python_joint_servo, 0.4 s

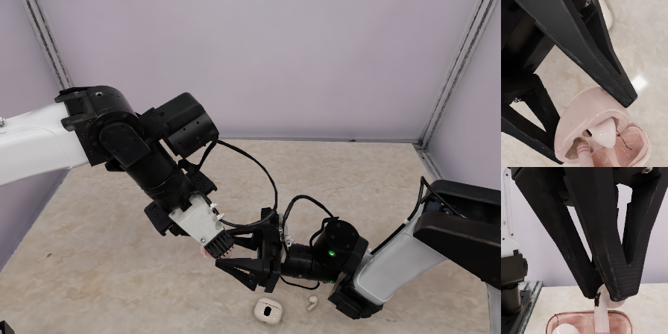R joints 59 115 40 87 -28 6, 173 45 192, 3 98 18, 100 -3 -1, 49. L joints -57 94 96 -70 8 83, 184 78 232, 7 -37 -93, -62 71 -33, 13. Camera -146 -6 657, 75 2 -66, 3 -100 0
right.servo_j([1.035, 2.012, 0.700, 1.519, -0.497, 0.103])
right.gripper.move(0.049)
left.servo_j([-0.988, 1.647, 1.671, -1.229, 0.139, 1.442])
left.gripper.move(0.013)

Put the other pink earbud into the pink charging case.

right.gripper.move(0.038)
left.servo_j([-1.012, 1.660, 1.662, -1.204, 0.124, 1.417])
left.gripper.move(0.009)
